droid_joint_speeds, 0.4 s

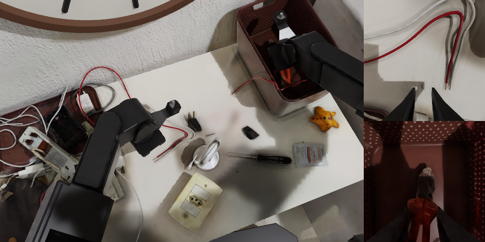R joints -43 20 58 -49 -48 -15 45, 696 -226 45, 45 -2 -89, 16 -98 11, 38. L joints 26 -21 -35 69 24 -41 -76, 525 168 32, 2 -6 -100, -90 -44 1, 23. Torso joints 20. Base. Camera 237 136 834, 38 -7 -92, -19 -98 0

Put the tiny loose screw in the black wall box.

[-0.01, 0.00, 0.00, -0.03, 0.00, -0.03, 0.04, 0.46, 0.14, 0.00, -0.22, -0.21, -0.15, -0.31, 0.20, 0.76, 0.000, 0.000, 0.000, 0.000]
